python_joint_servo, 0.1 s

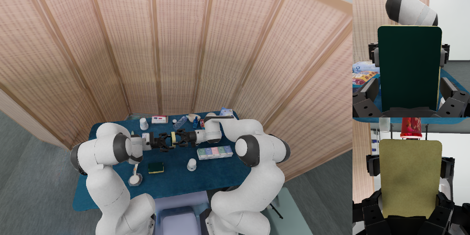R joints -32 25 37 -131 80 101 -15, 460 38 245, -11 99 0, -99 -11 -1, 64. L joints 30 23 -25 -138 -85 98 113, 460 41 206, 10 -99 0, -99 -10 1, 85. Camera -81 59 1148, 63 -4 -78, -3 -100 3
right.servo_j([-0.552, 0.441, 0.648, -2.284, 1.398, 1.767, -0.268])
right.gripper.move(0.064)
left.servo_j([0.522, 0.397, -0.430, -2.412, -1.492, 1.716, 1.974])
left.gripper.move(0.085)

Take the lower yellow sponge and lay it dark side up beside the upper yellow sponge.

right.gripper.move(0.024)
left.servo_j([0.530, 0.394, -0.432, -2.416, -1.491, 1.714, 1.982])
